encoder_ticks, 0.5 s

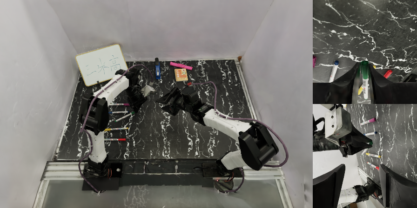R joints 36 82 48 6 -13 77, 299 -3 169, 58 68 -46, -20 -43 -88, 60. L joints -22 115 94 -70 19 40, 314 139 79, -12 -31 -94, -86 -44 25, 13. Camera -170 0 954, 51 3 -86, 0 -100 -3
2452,2977,2590,2111,1904,2919,60,1792,3355,3123,1246,2265,2499,13

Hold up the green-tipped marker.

2449,2971,2563,2088,1873,2905,60,1812,3179,2811,1415,2149,2837,0
